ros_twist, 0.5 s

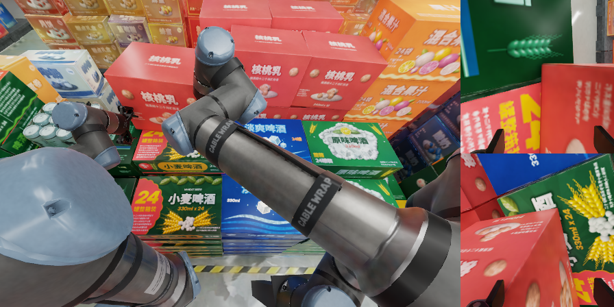R 597 62 1224, 43 20 -88, -85 41 -33, 88. L 625 360 1087, 60 -7 -80, 79 -10 60, 87. Camera 90 -10 1671, 56 -4 -83, -4 -100 2

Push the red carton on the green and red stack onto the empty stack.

right_twist: {linear: {x: -0.001, y: -0.002, z: 0.002}, angular: {x: -0.01, y: 0.00, z: 0.00}}
right_gripper: {position: 0.088}
left_twist: {linear: {x: -0.002, y: -0.001, z: 0.000}, angular: {x: 0.00, y: 0.00, z: 0.00}}
left_gripper: {position: 0.088}
